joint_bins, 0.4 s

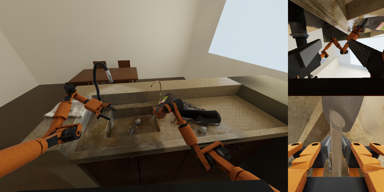R joints 143 -94 -113 -78 7 92 67, 630 -108 191, 61 9 -78, -50 -73 -47, 21. L joints -142 -88 82 -53 -76 122 -93, 508 197 336, -36 -89 -28, 91 -40 10, 67. Torso joints 90. Base. Camera 53 0 792, 83 -2 -56, -3 -100 -1

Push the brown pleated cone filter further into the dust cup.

151 117 124 167 125 150 121 0 128 128 128 128 128 128 128 229 128 128 128 128
